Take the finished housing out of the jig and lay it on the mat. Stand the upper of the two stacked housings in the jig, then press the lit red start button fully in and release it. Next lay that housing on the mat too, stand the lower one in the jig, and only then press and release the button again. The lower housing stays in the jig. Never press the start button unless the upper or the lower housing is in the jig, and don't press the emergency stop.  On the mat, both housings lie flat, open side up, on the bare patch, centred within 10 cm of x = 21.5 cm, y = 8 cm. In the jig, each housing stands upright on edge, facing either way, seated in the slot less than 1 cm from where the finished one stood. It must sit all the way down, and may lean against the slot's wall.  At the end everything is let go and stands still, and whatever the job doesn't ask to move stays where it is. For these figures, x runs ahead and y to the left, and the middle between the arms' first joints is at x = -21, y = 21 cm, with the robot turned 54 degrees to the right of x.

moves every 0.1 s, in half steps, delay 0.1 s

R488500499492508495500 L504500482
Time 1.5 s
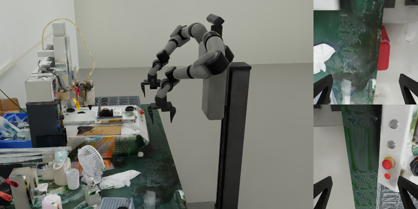C520 R494664747501600501400501493089e543577805 L507667652504600499599496513089e564577604

R476500496485516492500 L503498468
R462500498481524490500 L505498454
R466506499477528486500 L503496454
R460506496475528485460e486510497 L502494458e526462505
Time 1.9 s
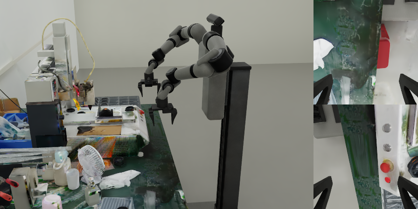C520 R488663747507599489400507506089e541579805 L508667645504600499599496512089e568574604

R458504494475528485460e484510494 L504494460e525462507
R457502492475528485460 L500488462
R449494489473528489467 L494486463
R459502492473528487483 L500492464
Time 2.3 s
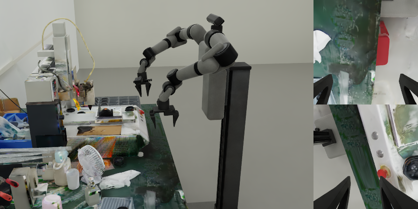C520 R478662746511594468405520525025e539582804 L510667637505600499599495512089e573569605

R463508492473528485494 L500492464
R461506492473528485500 L499488466
R457500492473528485500 L499488466
R459502490473528485500 L497488468
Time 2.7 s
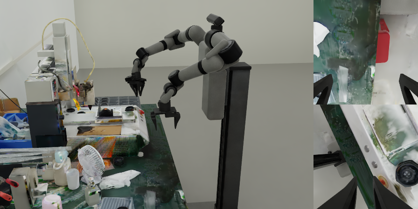C520 R470663745512587452413532537021e536586803 L511667631504600499599496513089e577566605

R461502488473528485500 L499488470
R461504486473528485500 L499486472
R461504486473528485500 L499486472
R464504482474528483500 L497484474
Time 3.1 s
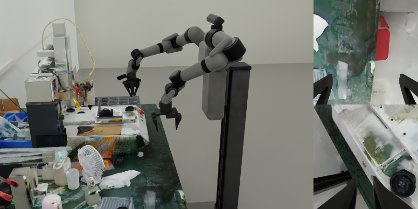C520 R462662743508575435425548546021e533592802 L512665625504600499599496513089e580564606

R466506478474528483500 L496484476
R464506474473528485500 L498484478
R467506472473528485500 L498484478
R469508471476530483500 L498484480
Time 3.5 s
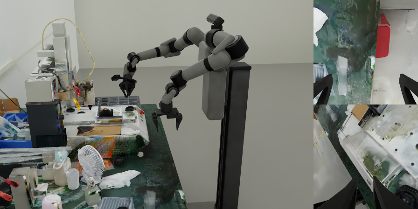C520 R455662739501562421439563548021e530599799 L513663620505600499599496513089e583562606

R469508467476530483500 L496484479
R471508465473528485500 L498484484
R473510465473528485500 L497482486
R473512465474528483500 L497480488
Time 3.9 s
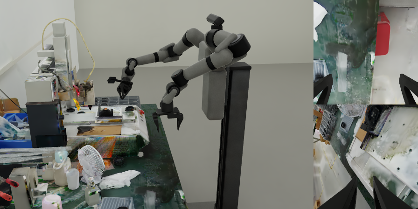C520 R448662733490548413456576547021e528607796 L514661617504600498599496513089e585560607

R469510465473528485500 L495480487
R470508463473528485500 L495480487
R469508465473530485500 L495480489
R469510465473530485500 L497480492
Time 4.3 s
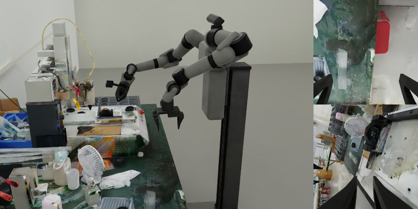C520 R441663725474532409474589538021e528616792 L514658614504600498599496513089e587559608

R469510467473530485500 L497480494
R471510467473528485500 L497478494
R469508467473528485500 L495478493
R469508469473528485500 L494478495
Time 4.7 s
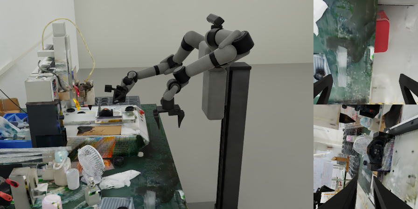C520 R436663719461520410487595527021e529622788 L514656612505600498599496513089e588558608

R473508471475526485500 L494478497
R484510482485516490500 L496484502
R489510485492508495500 L494486503
R485508486496506498500 L495488506
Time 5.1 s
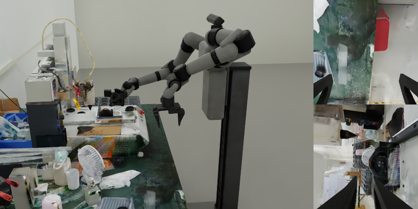C520 R432665714452513413496599517021e529628784 L514654611505600498599496513089e590557609

R485508486 L495488506
R489508487 L496488504
R489504491 L493490505
R489502491498502500500 L493490505
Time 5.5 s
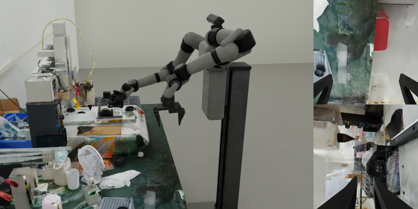C520 R431666712450512414497599516021e528629782 L514653611505600498599496514089e590556609

R491502491 L493490505
R493504491 L495490508
R491504491498502498500 L493490505
R493502493 L495492508
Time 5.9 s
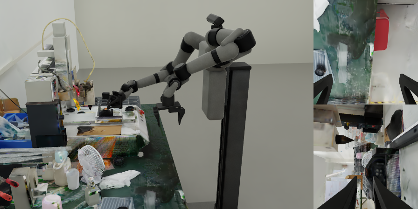C520 R429667711450512414498599515021e527629780 L514652611505600498599496514089e590556609

R496500496 L495492508
L495492508
L495494508
L495496506
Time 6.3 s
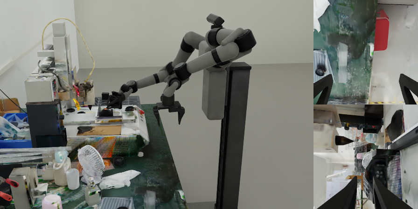C520 R429667710450512414498599515021e527629779 L514652611504600498599496513089e591556609

L498498504
hold
hold
hold
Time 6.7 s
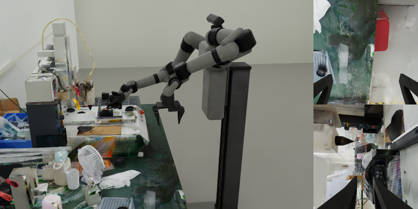C520 R429667710450512415498599515021e526629778 L514651611504600499599496513089e591556609

hold
R495504489
R492506479
R491506471
R493506469
R492504477
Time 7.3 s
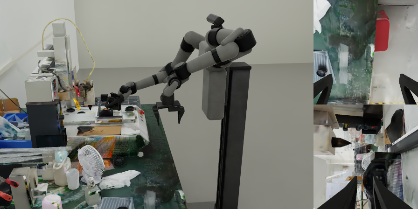C520 R427668706449512415499599515021e525630776 L514651612504600499599496513089e591556609

R494500481
R497498490502498502489
R498498496502498502489
R500498496500498502491
